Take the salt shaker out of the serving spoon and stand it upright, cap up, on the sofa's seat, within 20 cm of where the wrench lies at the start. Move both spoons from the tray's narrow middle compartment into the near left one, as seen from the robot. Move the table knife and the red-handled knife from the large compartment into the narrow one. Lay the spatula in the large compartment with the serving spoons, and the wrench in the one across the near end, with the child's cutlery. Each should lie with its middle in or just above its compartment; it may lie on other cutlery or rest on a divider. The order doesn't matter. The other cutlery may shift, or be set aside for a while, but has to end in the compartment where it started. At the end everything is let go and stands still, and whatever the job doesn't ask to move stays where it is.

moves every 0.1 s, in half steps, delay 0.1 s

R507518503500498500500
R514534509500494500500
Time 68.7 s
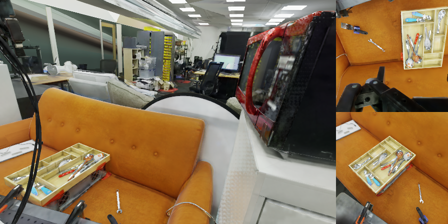C521 R373515393505599509413500549086e381462268

R524562514499490502500
R535582521499486502500
R545608526497482501500
R553624529497480501500
R558638532497478501500
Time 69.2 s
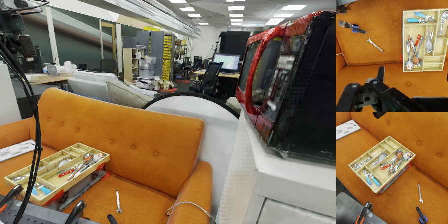C521 R378529397504600508410500543086e382460272

R562644533497476501500
R563646534497474501500
R563646534497474501500
R563646534497474501500
R565646535497476501500
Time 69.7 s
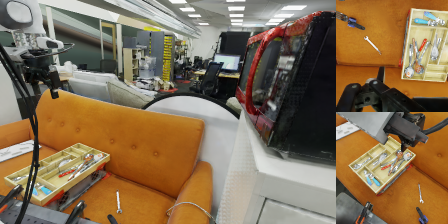C521 R388556402501600507405499530086e385455284

R567646536497476501500
R568646539496476500500
R568646539496474500500
R567648540496474500500
R567650540496474500500
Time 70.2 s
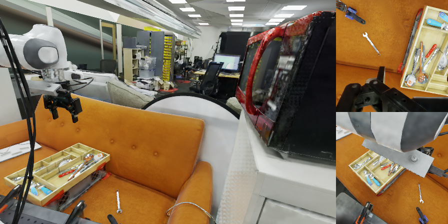C521 R399582408499600505401498517086e390451307

R566652542496476500500
R566652547496476500500
R567652549496474500500
R568654552496474500500
R571656551497474501500
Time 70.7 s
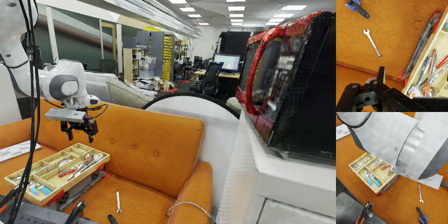C521 R409609413498600503400498503086e398457337

R570656553497474501500
R571658551497474501500
R568658552497474501500
R568658552497476501500
R570658553497476501500
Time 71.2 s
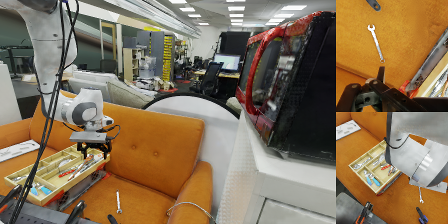C521 R420636419497600499401497489086e409474362

R570658553499474502500
R570658553499474502500
R570660553499474502500
R568654552500476500500
R565648550502476501500
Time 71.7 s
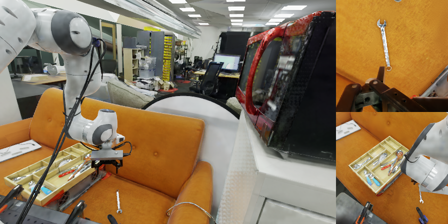C521 R431663425496600496403495476086e420497376

R555634543502480501500
R547620537502482501500
R533594529500488500500
R523574522500492500500
R517544517
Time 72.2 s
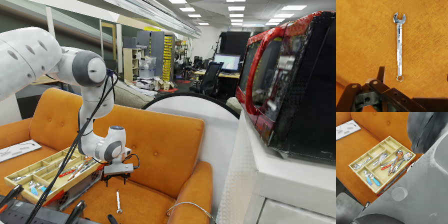C521 R437684429496600496405494468086e426517382

R514522513
R513506510
R512498508
R509496504
R507496499
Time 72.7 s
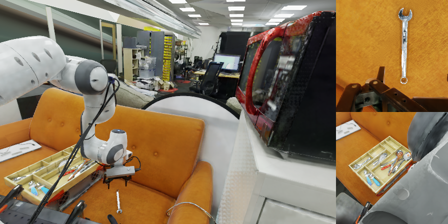C521 R438686431496600496406495467086e426522382

R502498496
R500498496
R497498496
R497498496
R497498496
R497498496
R497498496
R497498496
hold
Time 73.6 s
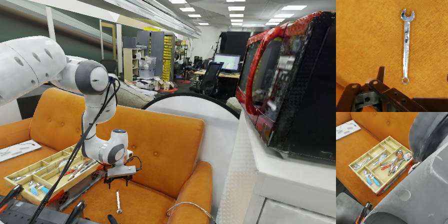C521 R439686431496600495406495466086e427522382

hold
hold
hold
hold
R499522502500500500460
R499548502501500498460
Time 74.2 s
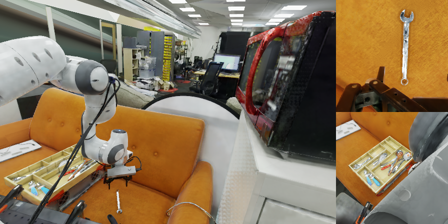C521 R438687430496600495406494466084e427523382

R501574503499500497460
R501592507499500497460
R506584511500498496461
R507580514500498496470
R508572515501498494479
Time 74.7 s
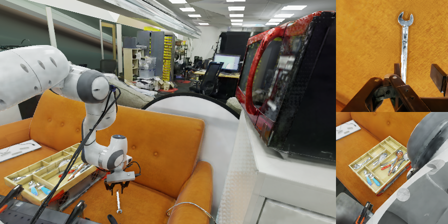C521 R437696428495600494406493466038e426531383

R510560516503500495488
R509554513
R509548513
R508544511
R508536511
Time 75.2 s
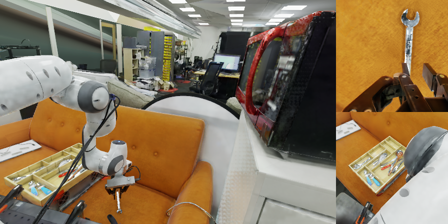C521 R437703429496600494406494466026e426537383

R506534510
R506534510
R506530510
R506530507
R506532507
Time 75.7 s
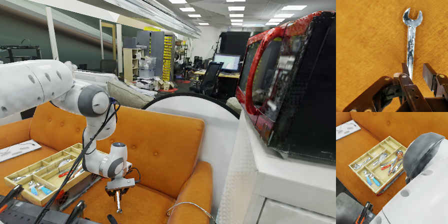C521 R437706429496600494406494466026e426541383

R506528507
R506526507
R506522507
R506518510
R506516510
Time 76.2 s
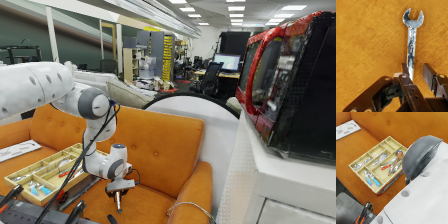C521 R437708429496600494406494466026e425543382

R506516510
R506516507
R503512504
R501508503
hold
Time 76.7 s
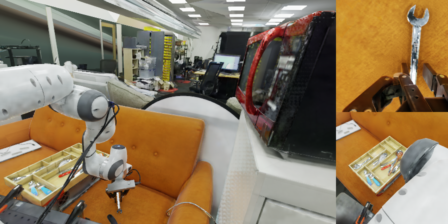C521 R438710429497600494406496465026e424545383

hold
hold
hold
R501500498500500500474
R501500498500500500474
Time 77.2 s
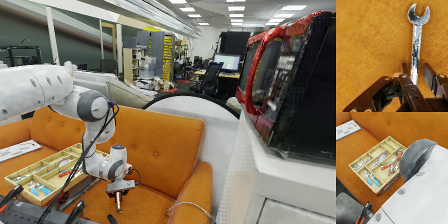C521 R438710430498600495406496466023e424545383

R499500497499500502476
R495500496499500502486
R495500496499500502489
R495500497499500502489
R495500496499500502489
R495500496
R495500496
R495500496
R495500496
R495500496
R495500496
R495500496
R495500496
R495500496
R495500496
R495500496
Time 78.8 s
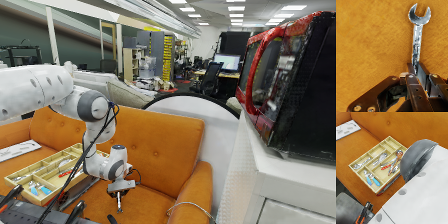C521 R438710430498600495406496466011e425543383

R495500496
R495500496
R495500496
R495500496
R495500496
R495500496
R496478498
R496458498
R496420500
R497384505
R487354509501492498490
R472336507501486498490
R446334497501478498490
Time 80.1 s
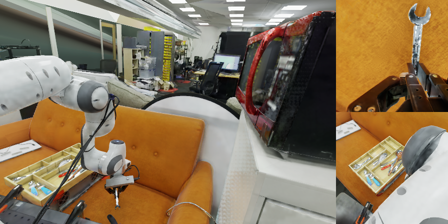C521 R435698430496600495407494463011e424533383

R425336489501472498490
R409346482501470498490
R401354480503468499490
R408376479504470497490
R416396481504472497490
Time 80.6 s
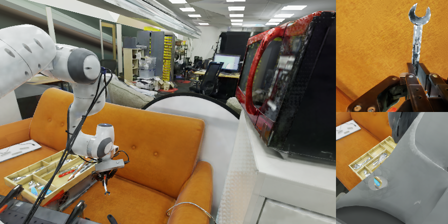C521 R416676428495600493415492447011e417511383

R426414483504474495490
R427430486506476496490
R426440487506476496490
R424446488508478497490
R451456497506486496490
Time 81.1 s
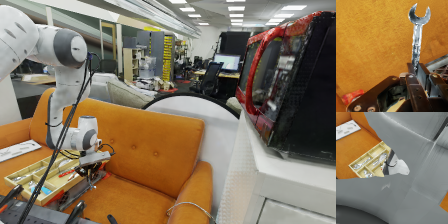C521 R399667423495600492425491434011e408501382

R450462499506486496490
R445466499508486497490
R432468499508484497490
R450470503508488497490
R444470502505488498490
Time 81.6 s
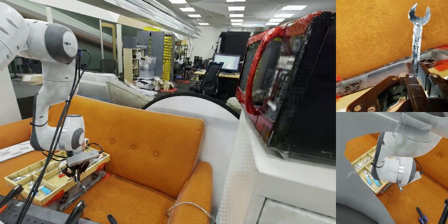C521 R385666419495600492433491426011e400499382

R441470503507486499490
R428470502507484499490
R448472507508488497490
R445472505508488497490
R438472504508486497490
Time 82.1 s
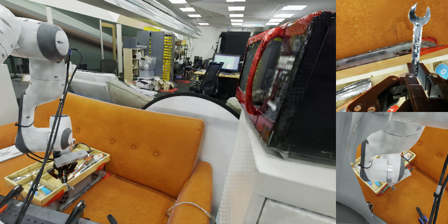C521 R372665416495600492441490420011e392498383

R430472503508484497490
R447472508508488497490
R443472509508488497490
R437472508509486500490
R427474505509484500490
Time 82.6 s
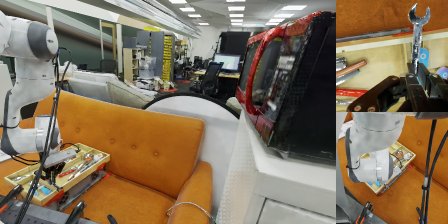C521 R359665412495600492449491414011e384498382

R445474509507488499490
R441482508507488499490
R442486510507486499490
R443490513509486500490
R454504518510490498490
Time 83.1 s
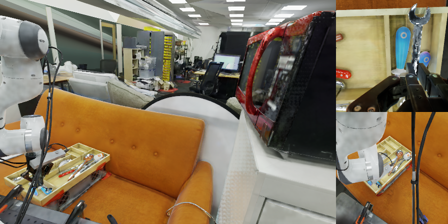C521 R347665408495600492459490409011e377498381

R467516522510496498490
R480526528508500497490
R492528532507502499490
R498526537507502499490
R502524538509502500490
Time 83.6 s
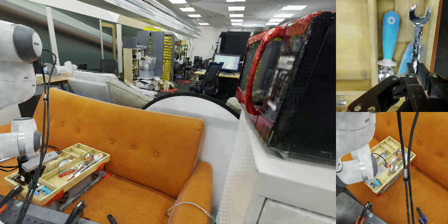C521 R341668406495600491461490408011e372501381

R502520538510502498490
R503520537510502498490
R503518537510502498490
R502516538510502498490
R501510536508502497490
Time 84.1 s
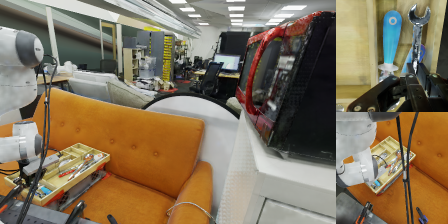C521 R341672406495600492461490409011e372505382

R503504537508500497490
R503500537508500497490
R503498537510500498490
R504496535508500497514
R504496535508500497513
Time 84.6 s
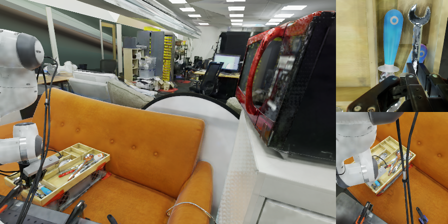C521 R341673407495600492461491409011e371506382

R503496530508500497513
R501498521505502498506
R500498509
hold
hold
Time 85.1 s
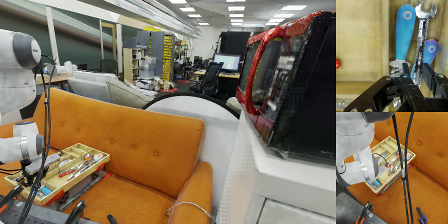C521 R341673411496600495460494408024e369505382

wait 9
R503470499
R504442500
R504424511499506502494
R503412517497512501494
R502426519496526498495
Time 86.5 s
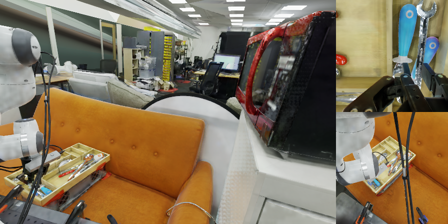C521 R342667413495600497458495409018e370502381

R502444519495538497500
R498466519493546497500
R494480522493550497500
R494488528493550497500
R492490536493550497500
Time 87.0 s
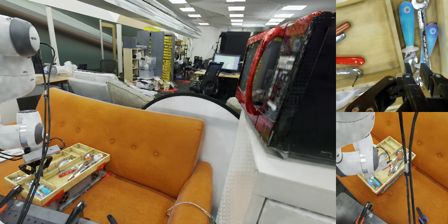C521 R343661419495600497434495425018e372496379

R490492540495550497500
R488494541495550497500
R486498540495550497500
R486502540493550497500
R487504542493550497500
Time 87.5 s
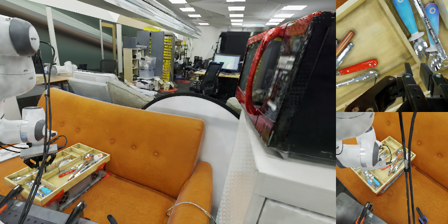C521 R342659426495600497413494451018e372497379

R489508543494550495500
R491510547495550496500
R492510545495550496500
R490510544495550496500
R490510544494550495500
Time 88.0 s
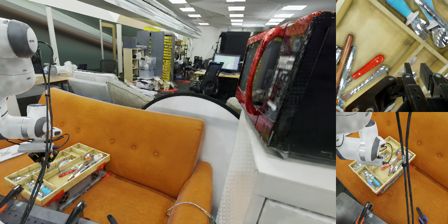C521 R342659434495600498402495482018e370499379

R490510544493550497500
R489510543493550497500
R489512541493550497500
R491514538494550495500
R489516532495550496500
